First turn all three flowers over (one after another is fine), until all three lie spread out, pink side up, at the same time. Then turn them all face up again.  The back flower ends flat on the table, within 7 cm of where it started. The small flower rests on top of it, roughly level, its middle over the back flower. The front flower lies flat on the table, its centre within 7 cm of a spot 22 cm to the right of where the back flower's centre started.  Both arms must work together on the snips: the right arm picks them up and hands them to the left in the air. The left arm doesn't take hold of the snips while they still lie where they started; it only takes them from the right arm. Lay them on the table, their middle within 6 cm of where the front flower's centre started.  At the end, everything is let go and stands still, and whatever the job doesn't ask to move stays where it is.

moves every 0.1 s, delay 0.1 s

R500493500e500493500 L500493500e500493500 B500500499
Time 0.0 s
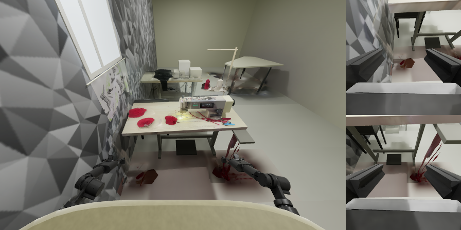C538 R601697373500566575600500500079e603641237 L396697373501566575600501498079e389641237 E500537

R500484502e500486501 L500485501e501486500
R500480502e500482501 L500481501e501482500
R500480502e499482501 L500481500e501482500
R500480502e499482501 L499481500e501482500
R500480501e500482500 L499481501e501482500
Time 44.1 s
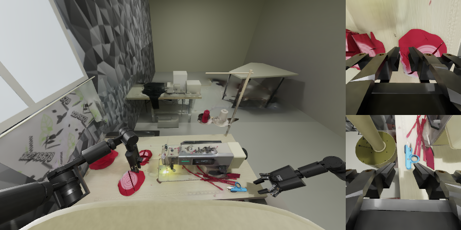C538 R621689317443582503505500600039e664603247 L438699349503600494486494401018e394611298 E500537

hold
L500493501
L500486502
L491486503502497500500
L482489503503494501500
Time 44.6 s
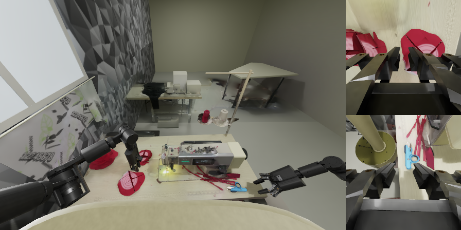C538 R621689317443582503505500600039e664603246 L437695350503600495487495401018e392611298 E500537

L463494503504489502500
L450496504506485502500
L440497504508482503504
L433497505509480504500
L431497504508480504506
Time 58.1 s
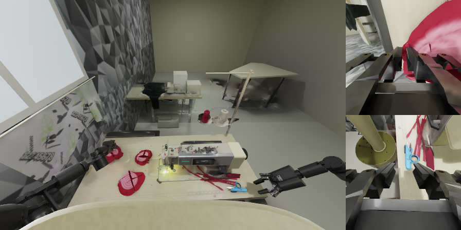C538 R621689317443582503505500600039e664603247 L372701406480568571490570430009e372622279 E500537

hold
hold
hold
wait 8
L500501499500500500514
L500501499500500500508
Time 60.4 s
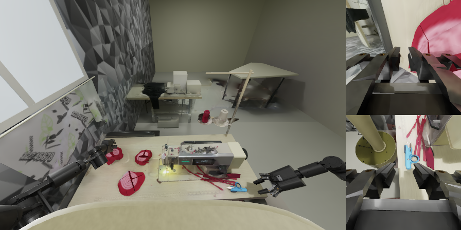C538 R621689317443582503505500600039e664603247 L375698401484573566489565425016e366619278 E500537

L497491448479505492507
L495489441476506492507
L495490443477506493507
L497492449479505493500
L496501464487504496500
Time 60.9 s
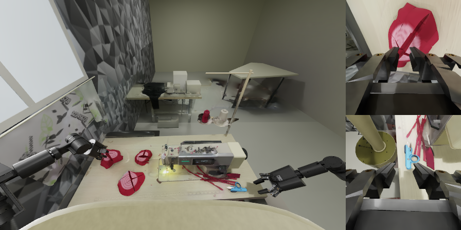C538 R621689317443582503505500600039e664603247 L372693373500594533486533407023e348605279 E500537

L498510477494502498500
L499514485497501499500
L499513491
L499507496
L500502498
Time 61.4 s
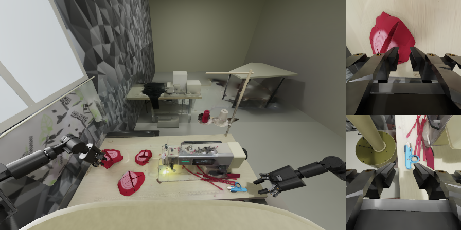C538 R621689317443582503505500600039e664603247 L372698363505597523484524404023e345603277 E500537

hold
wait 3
L502505495500495500500
L505511490500491500500
L507518486500489500500
L508521485500487500500
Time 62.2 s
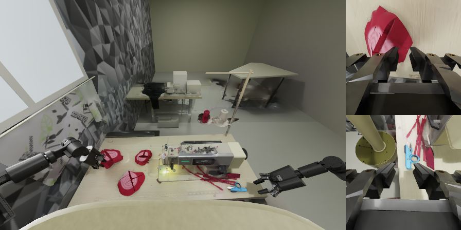C538 R621689317443582503505500600039e664603247 L372701360502597524494524403023e345605275 E500537

L505518492499492500500
L502513498
L501509502
L500509502
L500505502
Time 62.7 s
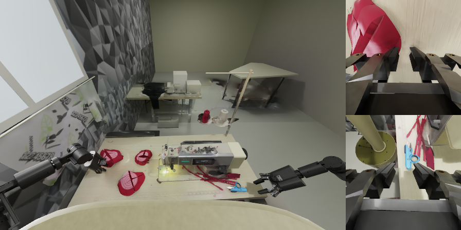C538 R621689317443582503505500600039e664603247 L373709358499597523503523403023e348610273 E500537

L501499502
L500500500500500500474
L500500500500500500474
L498499501501500501485
L499499499500500501492
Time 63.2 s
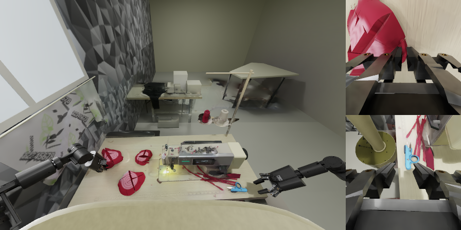C538 R621689317443582503505500600039e664603247 L374709358499597524503524403009e349611274 E500537

L500500499500500500492
L500499500500500500492
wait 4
L500493502500500500509
L500485504
L501470508499500500500
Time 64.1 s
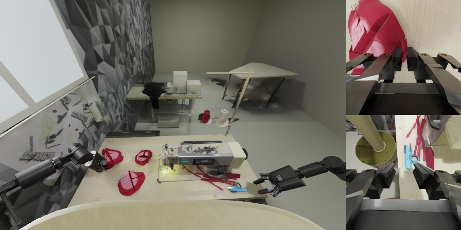C538 R621689317443582503505500600039e664603247 L374707358499597523503523403009e349610274 E500537

L500459511
L500452514499498499500
L499452513498496499500
L499451512496487499500
L499450510495478498500
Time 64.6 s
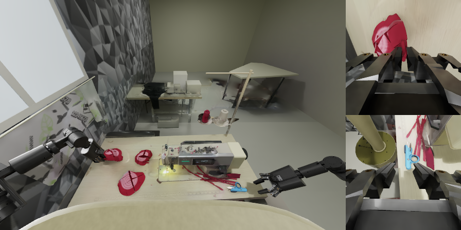C538 R621689317443582503505500600039e664603247 L373685364498598519510519402009e348602282 E500537

L499451508495468497500
L497454507494460496500
L498459506493460495500
L499462505494459495500
L499473505496466496500
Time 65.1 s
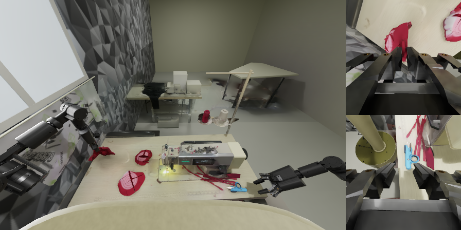C538 R621689317443582503505500600039e664603247 L371662367496600505571507430009e356592295 E500537

L499485504498474496500
L499492503499481497500
L500497501499488498500
L500497502500488498500
L499498502500488498500
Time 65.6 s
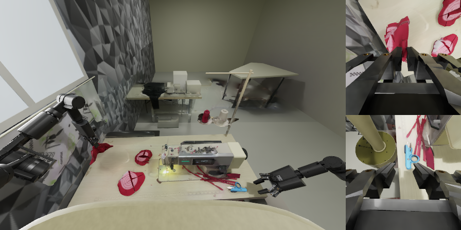C538 R621689317443582503505500600039e664603247 L371656368501600501593500464009e360588300 E500537

L498499503500479496500
L498499504501470495500
L498498505501464494500
L498499505500460493500
L498499504500469495500
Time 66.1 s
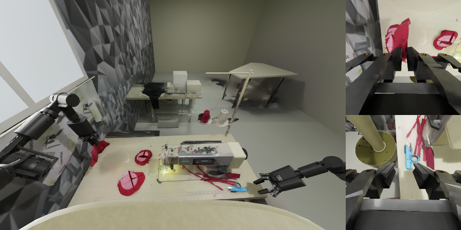C538 R621689317443582503505500600039e664603247 L370655370508600505598491517009e361589299 E500537

L498499504500478496500
L498499504501481497500
L499499505501482497500e506509498
L499501516504473495500e509511498
L499501527507465493500
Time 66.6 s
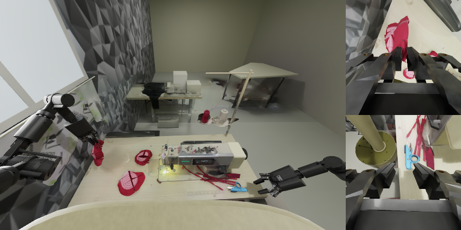C538 R621689317443582503505500600039e664603247 L369655374512599511579483559009e363593298 E500537

L499502538510464493500
L498503546512465494500
L499504548513467494500
L500504546513469494500
L500503533509478496500
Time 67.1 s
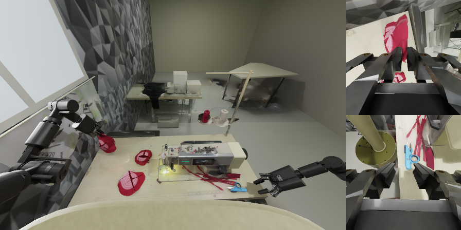C538 R621689317443582503505500600039e664603247 L368656396508592539523460589009e370601297 E500537

L500502521505487498500
L500500509502494499500
L501499503
hold
hold
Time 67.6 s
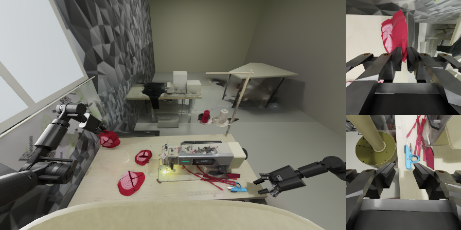C538 R621689317443582503505500600039e664603247 L368657404503589546506454589009e375603298 E500537

hold
hold
hold
hold
L499506496503500500500
L499512491505500500500
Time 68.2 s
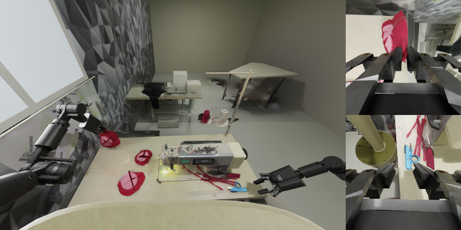C538 R621689317443582503505500600039e664603246 L368657404503588547506453588009e375605296 E500537

L498523480507499500500
L498532471510499499500
L497536461509500499500
L498534456508500500500
L498530457509500500500
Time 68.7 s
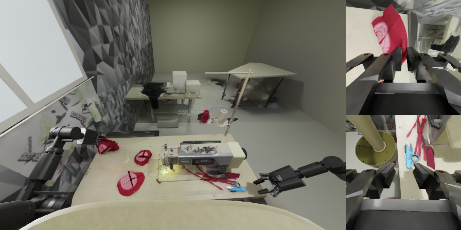C538 R621689317443582503505500600039e664603247 L367670391504579561505439579009e376626273 E500537

L498530458508500499500
L498533459508500499500
L498536460509500500500
L498537461509500499500
L499537462509499499500
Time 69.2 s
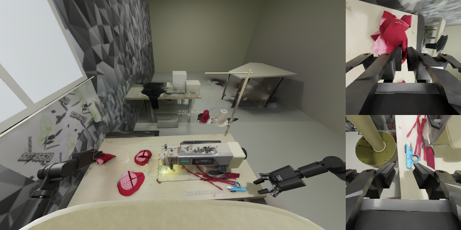C538 R621689317443582503505500600039e664603247 L366686370504567574506426567009e381638240 E500537

L499534465510499499500e507498448
L499537463510500498500
L498530471506499498500
L499520481503499499500
L499518487
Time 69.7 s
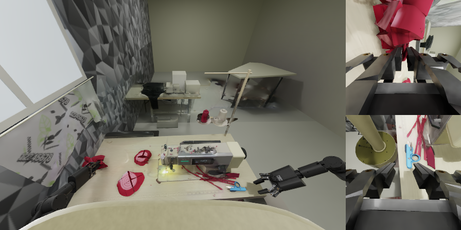C538 R621689317443582503505500600039e664603247 L366695358505550587504413549009e381637217 E500537

L499515492
L499515493
L500515493
L499515493
L499515494
L499515494
L499515493
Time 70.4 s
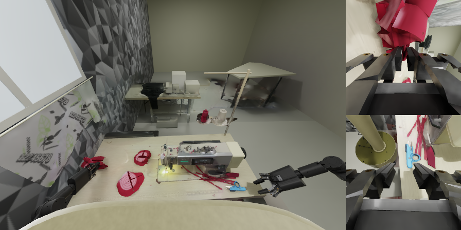C538 R621689317443582503505500600039e664603247 L366695357504548588504412548009e381637215 E500537

L499515494
L500515494
L500514494
L500514495
L500515494
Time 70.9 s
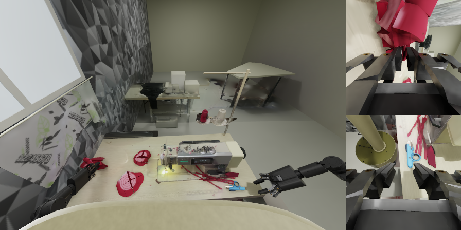C538 R621689317443582503505500600039e664603247 L365696357504548587505412548009e381637215 E500537

L500515494 B500499505
L500514495 B500499506
L500514495 B500499507
L500514495 B500499507
L501513495 B500499509
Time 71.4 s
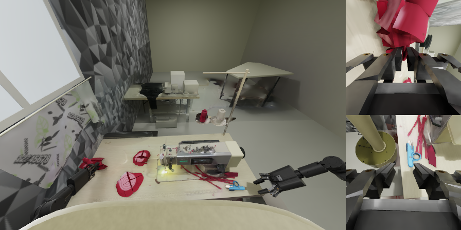C538 R621689317443582503505500600039e664603247 L365696357504548587505413548009e381637215 E500537

L501513495 B500499510
L501513495 B500499511
L501513495 B500499512
L501513495 B500499514
L501512495 B500499515
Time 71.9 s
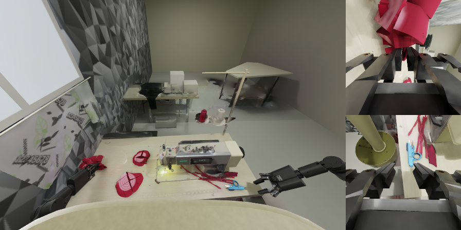C538 R621689317443582503505500600039e664603247 L365696357504549587505413548009e380637215 E500537

L501512496 B500499515
L501512495 B500499515
L501512495 B500499516
L501512496 B500499516
L501512496 B500499516
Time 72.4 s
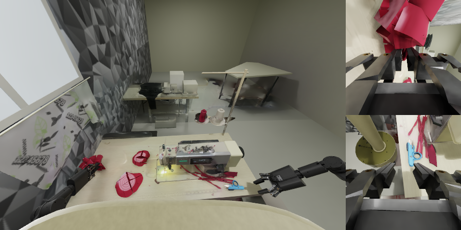C538 R621689317443582503505500600039e664603247 L365696357504549587505413548009e381637215 E500537

L501512495 B500499517
L501512496 B500499517
L501511496 B500499518
L501511496 B500499519
L501512496 B500499519
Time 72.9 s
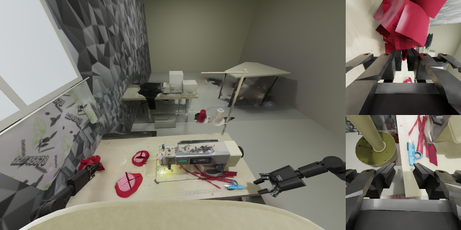C538 R621689317443582503505500600039e664603246 L365697356504549587505413549009e381637215 E500537

L501511496 B500499521
L501511496 B500499521
L502511497 B500499523
L502510497 B500499524
L502509497 B500499526
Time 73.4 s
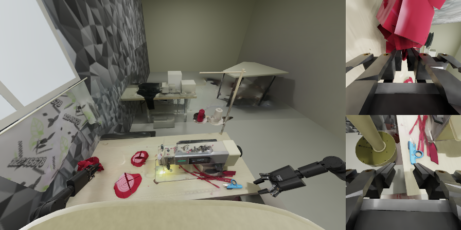C536 R622688319443582504507500600039e662602248 L366697364506550587506413549009e378635222 E500537

L502507497 B500499528
L502506497 B500499530
L502506497 B500499532
L501505497 B500499534
L501505496 B500499536
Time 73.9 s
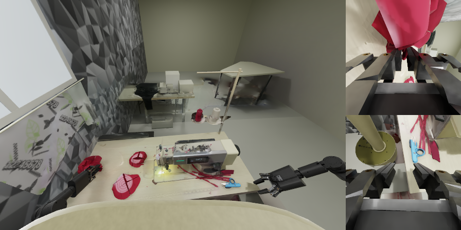C536 R622688319443582504507500600039e662602249 L366699363506551586505414551010e378635222 E500537

L501502498 B500499537
L500502498 B500500530
L500502498 B500500523
L500502498 B500500514
L500502499 B500500507
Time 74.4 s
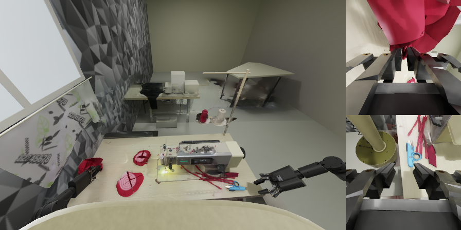C538 R621690317443582502505500600039e664603247 L365701354504552586504414552010e380637214 E500537

L501502499
L501501499
hold
L501495499
L501487500
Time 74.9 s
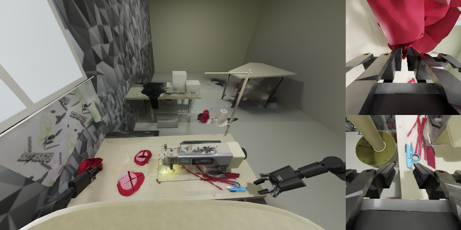C538 R622690316443582503505500600039e664603247 L366701354505552585504415552010e381637215 E500537

L502477502
L503469504
L503466507495500500500
L503465510491500500500
L503461516486501502500
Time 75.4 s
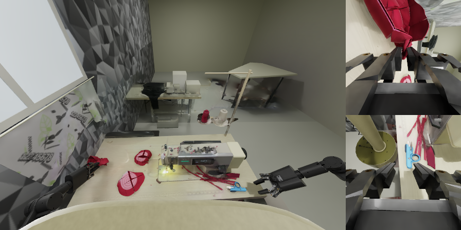C538 R621690316443582503505500600039e664603247 L367689355506558581503418558010e384638219 E500537

L504461519481501502500
L504460522479500501500
L502458523478500502500
L504459522479501502500
L503459522479501502500e491455594
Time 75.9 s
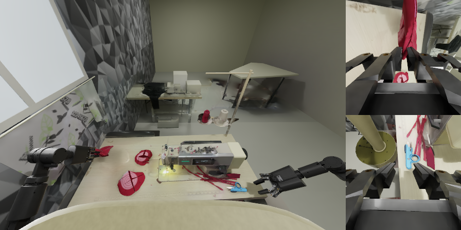C538 R622690316443582503505500600039e664603246 L370671364505584554504446584010e378634256 E500537

L503468517485501501500e499461568
L503475513491500501500
L501489506495500501500
L500495504
hold
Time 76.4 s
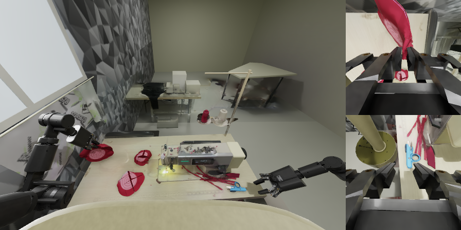C538 R622690316443582503505500600039e664603247 L371659370503594535505465594010e375619284 E500537

hold
hold
hold
hold
hold
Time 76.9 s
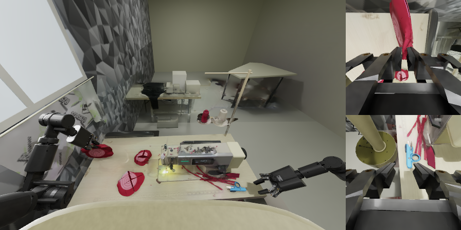C538 R621690316443582503505500600039e664603247 L371659370503594534505465594010e375619284 E500537

hold
hold
hold
hold
hold
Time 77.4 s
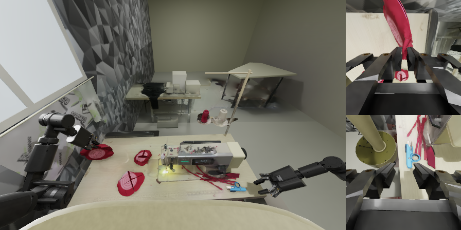C538 R621690316443582503505500600039e664603247 L371659370503594534505465594010e375619284 E500537

hold
hold
hold
hold
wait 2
L501500507501502499500
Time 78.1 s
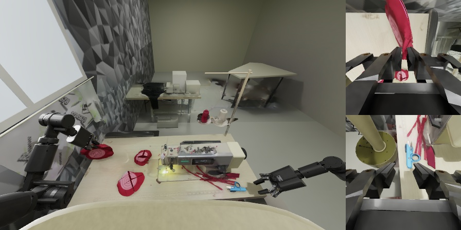C538 R621690316443582503505500600039e664603247 L371659370503594534505465594010e375619284 E500537

L502500514502503499500
L503499525502504500500
L504499533503506500500
L504499536504507500500
L503499536503506500500
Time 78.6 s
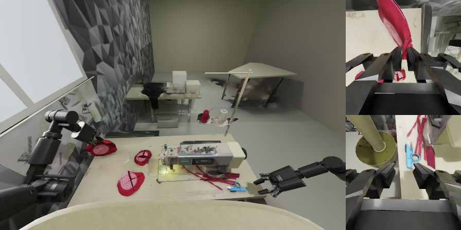C538 R621690316443582503505500600039e664603246 L373660382506592538513462591010e375614288 E500537

L504499535503506499500
L504498536503507499500
L503502529504505499500
L503505523504504499500
L502513507504503499500
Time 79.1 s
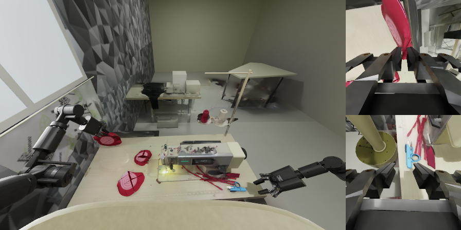C538 R621690316443582503505500600039e664603246 L374661399512590542523456587010e374606295 E500537

L501516498505501499500
L500520489504500499500
L499518486504500499500
L499516482504500499500
L499514481504500499500
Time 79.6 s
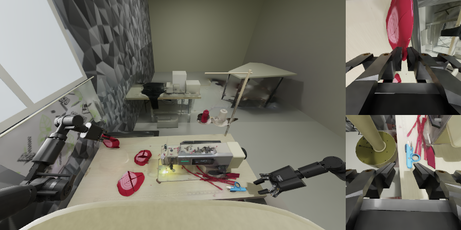C538 R621690316443582503505500600039e664603247 L375669396515586549524449582010e374615287 E500537

L500513480504500499500
L500512480504500499500
L499512479504500498500
L499511480504500498500
L500510483504500499500e508516475
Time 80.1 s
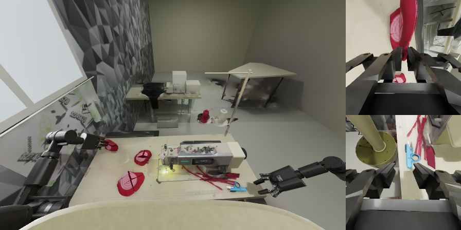C538 R621690316443582503505500600039e664603247 L374675386517581556522442578010e374626272 E500537

L500509485503500499500e508512479
L501505492
L500501498
hold
hold
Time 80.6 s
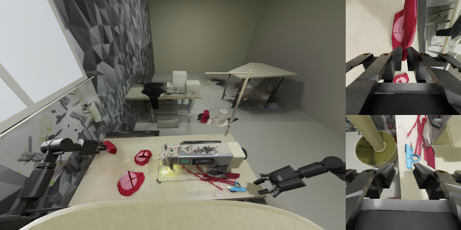C538 R621690316443582503505500600039e664603247 L373678381517579559522439576010e375631264 E500537

hold
L500499493
L500498487
L499499482
L499499480500499500500
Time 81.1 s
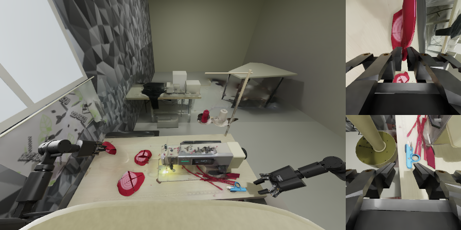C538 R622690316443582503505500600039e664603247 L373677378517579559522438575009e376632261 E500537

L499501479
L500503479501500500500
L500507480503500500500
L500511481503500499500
L500511484503500499500
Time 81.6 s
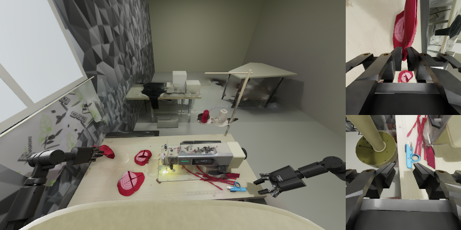C538 R621690316443582503505500600039e664603247 L373679367517577562521436574009e377636251 E500537

L500509487503499499500e512506481
L500506492e510503491
L500502498
hold
hold
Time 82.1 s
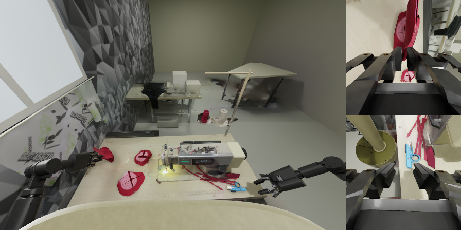C538 R621690316443582503505500600039e664603247 L373682363517575564520434572009e381638244 E500537

hold
hold
hold
hold
hold
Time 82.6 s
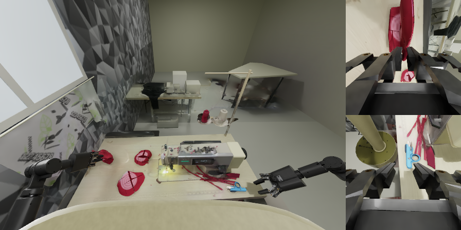C538 R621690316443582503505500600039e664603247 L373682363517575564520434572009e381638244 E500537

hold
hold
hold
hold
L499493501497499500500
L498486502495497500500
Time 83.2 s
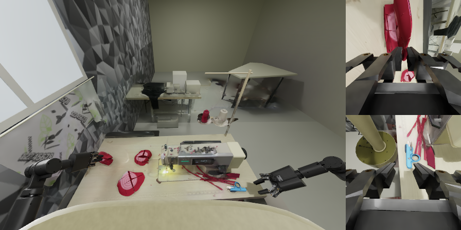C538 R621690316443582503505500600039e664603247 L373682363518575563519434573009e380637246 E500537

L496473505491493499500
L494465505486490499500
L488460509487486498500
L484461511488483497500e504474559
L478471512492478494500e509477547
